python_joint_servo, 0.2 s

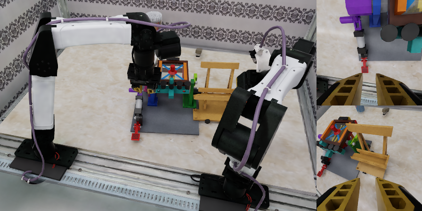R joints -25 60 55 -59 -44 -39, 253 -290 215, 57 50 -65, 49 -84 -22, 22. L joints -58 106 100 -82 -11 -66, 201 15 173, 19 8 -98, 12 -99 -6, 18. Camera -433 -181 755, 69 17 -70, 23 -97 -1
right.servo_j([-0.429, 1.054, 0.968, -1.025, -0.771, -0.675])
right.gripper.move(0.022)
left.servo_j([-1.015, 1.855, 1.754, -1.439, -0.193, -1.154])
left.gripper.move(0.018)

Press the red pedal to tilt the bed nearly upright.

right.servo_j([-0.434, 1.072, 0.989, -1.076, -0.800, -0.690])
left.servo_j([-1.030, 1.738, 1.654, -1.332, -0.161, -1.216])
